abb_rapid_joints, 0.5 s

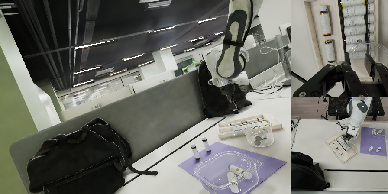R joints -23 26 8 -122 -28 153 -21, 577 -168 128, 8 -20 -98, -47 86 -22, 27. Camera 41 584 413, 89 -45 -5, -44 -82 -36
MoveAbsJ [-22.5,25.8,7.8,-122.3,-28.1,152.8,-20.6], vmax, fine, tool0;
g_MoveTo 26.8;

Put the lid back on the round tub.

MoveAbsJ [4.6,25.3,-9.7,-128.1,-64.8,156.1,29.0], vmax, fine, tool0;
g_MoveTo 27.0;
